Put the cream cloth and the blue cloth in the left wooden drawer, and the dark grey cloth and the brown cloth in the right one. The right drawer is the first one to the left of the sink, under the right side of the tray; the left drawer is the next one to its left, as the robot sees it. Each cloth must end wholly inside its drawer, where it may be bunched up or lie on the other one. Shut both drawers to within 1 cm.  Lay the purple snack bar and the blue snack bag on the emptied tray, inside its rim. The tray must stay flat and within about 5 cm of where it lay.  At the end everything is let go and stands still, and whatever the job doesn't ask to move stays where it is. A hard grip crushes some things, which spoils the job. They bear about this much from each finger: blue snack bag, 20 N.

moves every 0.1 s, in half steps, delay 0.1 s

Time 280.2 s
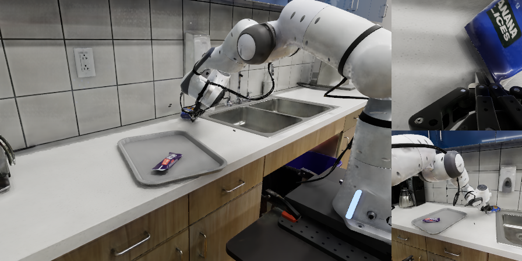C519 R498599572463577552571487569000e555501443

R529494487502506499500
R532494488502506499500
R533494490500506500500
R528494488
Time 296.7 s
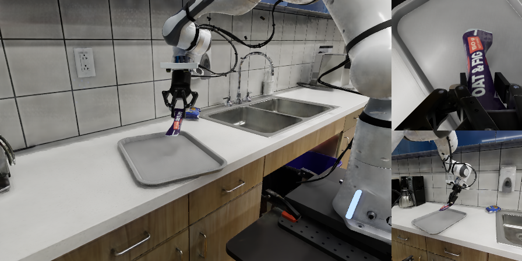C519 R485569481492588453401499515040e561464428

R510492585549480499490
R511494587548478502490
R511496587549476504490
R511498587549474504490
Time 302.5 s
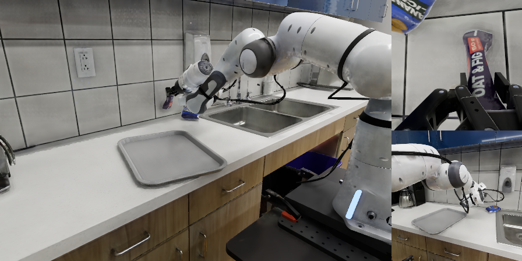C519 R471566581453545576415501447040e558511446

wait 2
R514510509500504500490
R523524519503504501490
R533534528503506501490
R536544535505506502490
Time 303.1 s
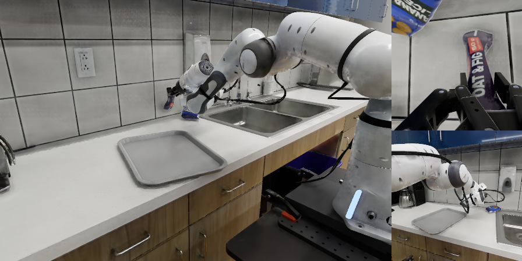C519 R472567582454546576414500449040e558511446

R537538537508506503490
R534530541508504503490
R530518536508502503490
R526508534508500503490
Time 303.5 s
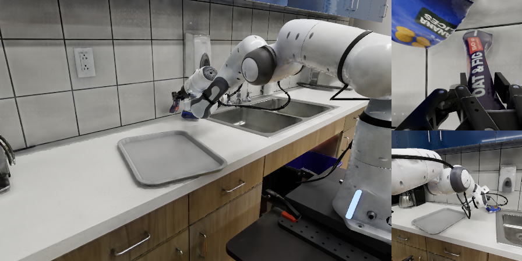C519 R479573585457546578412500452040e560516447

R527502531505500502490
R529500530
R533500526
R538502521
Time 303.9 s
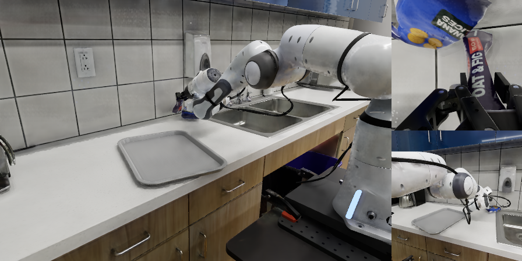C519 R484574589457544579412499452040e564521449

R539504514501500497490
R539504505
R537502497
R537500490499500498490
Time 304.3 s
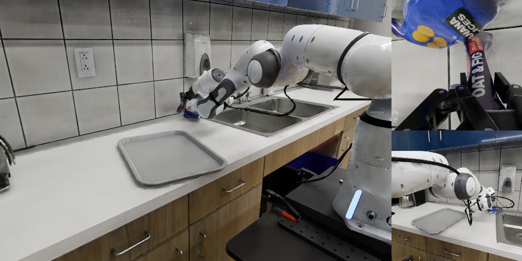C519 R489574591458544579412500453040e566520450

R537500485496500497490
R535500484
R530498484495502498490
R522498486
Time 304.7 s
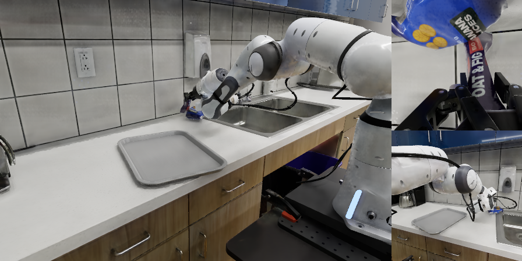C519 R494574591458545579412501453040e567514451

R519500488
R518502486
R518502486497502499490
R520502487
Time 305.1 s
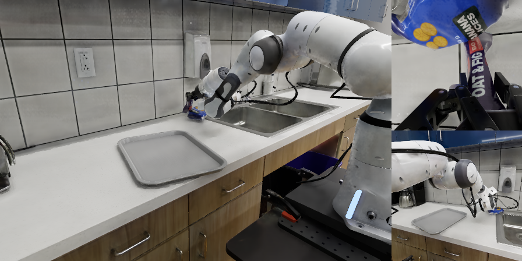C519 R497574589459546579411501453040e567510451

R515500490
R510498493
R504498494
R500500496
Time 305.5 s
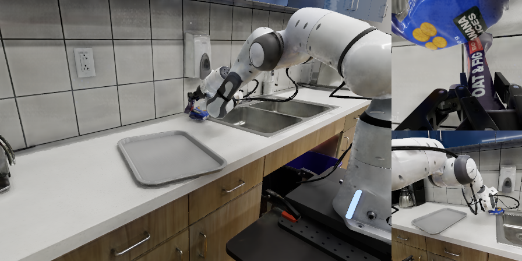C519 R499574589460547579411501454040e567507450

hold
hold
hold
hold
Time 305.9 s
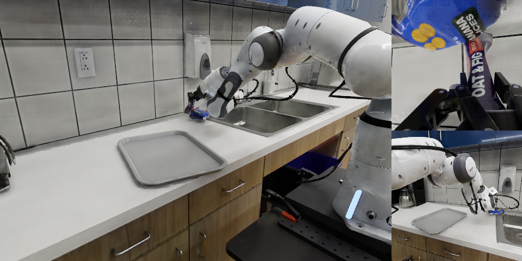C519 R499574588460547579411500455040e566506450

hold
hold
hold
R500482504497500499490
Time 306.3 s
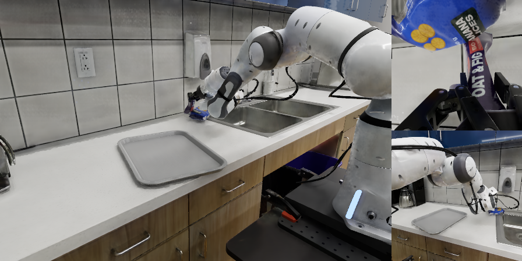C519 R499574588460547578411500454040e566506450

R498468505
R501444511495502498490
R505430513492504497490
R524436526489508497490
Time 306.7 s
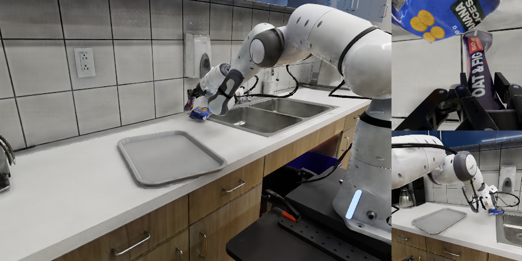C519 R498571588459547579411501454040e567504450

R544448534488510495490
R565472543488510495490
R577492548489510497490
R582502555491510496490
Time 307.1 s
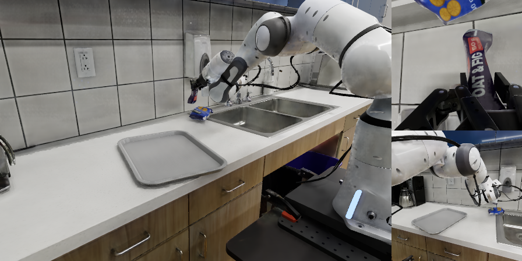C519 R505561594464551579409500459040e572498451

R582502559493510495490
R577502562493508495490
R574502565494508496490
R561530557496506497490
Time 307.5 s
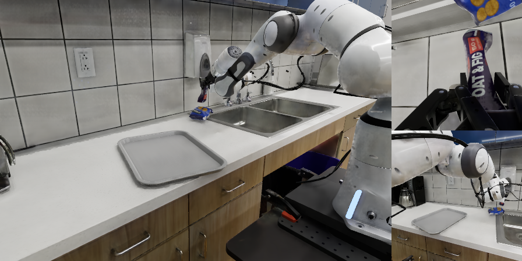C519 R518560600470555578407500464040e579498453

R551556550
R531574534
R515580524
R507570519
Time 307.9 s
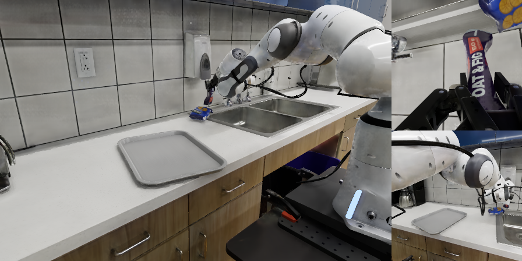C519 R525566605473557577406500466040e582505455

R504556516
R493532508503500501490
R483514498502500499490
R475500490500498500490
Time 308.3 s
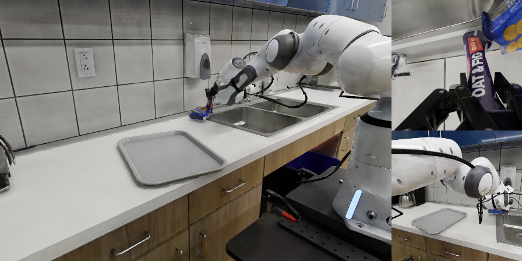C519 R525575604473558577406500466040e582512455

R471496483
R475494477496500500490
R482496469
R487496466495500498490
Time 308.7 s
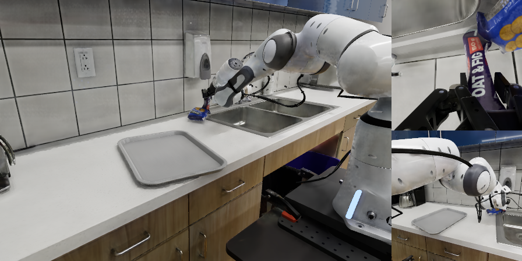C519 R520575602472558576406501465040e579511455

R493496465495500498490
R500498469493500499490
R503498476
R505498479
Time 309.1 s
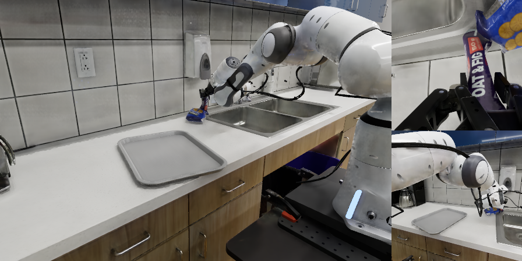C519 R517575598471560575407500464040e578505454

R502500479
R500500478496500497490
R496500475
R496498479
